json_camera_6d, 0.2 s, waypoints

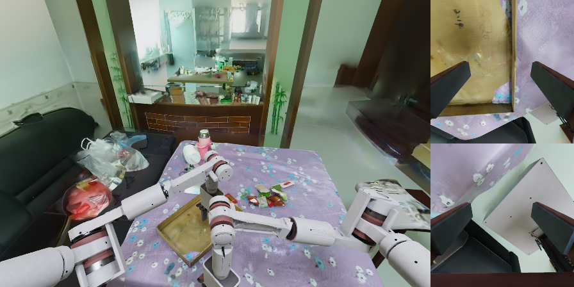R 10 445 551, -1 86 52, 69 38 -62, 78. L -12 311 764, 0 85 53, 68 39 -62, 78. Base. Head 0 32. Camera 742, 1 -85 -52
{"right": {"position": [0.010, 0.445, 0.551], "rotation": [0.726, -0.346, 0.595, 0.688, 0.383, -0.617], "gripper": 0.078}, "left": {"position": [-0.012, 0.311, 0.764], "rotation": [0.731, -0.361, 0.579, 0.682, 0.391, -0.618], "gripper": 0.078}, "base": [0.000, 0.000, 0.000], "head": [0.000, 0.556]}

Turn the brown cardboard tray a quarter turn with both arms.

{"right": {"position": [0.010, 0.445, 0.551], "rotation": [0.726, -0.347, 0.594, 0.688, 0.382, -0.617], "gripper": 0.078}, "left": {"position": [-0.011, 0.311, 0.764], "rotation": [0.733, -0.360, 0.578, 0.681, 0.392, -0.619], "gripper": 0.078}, "base": [0.011, 0.000, 0.004], "head": [0.000, 0.556]}
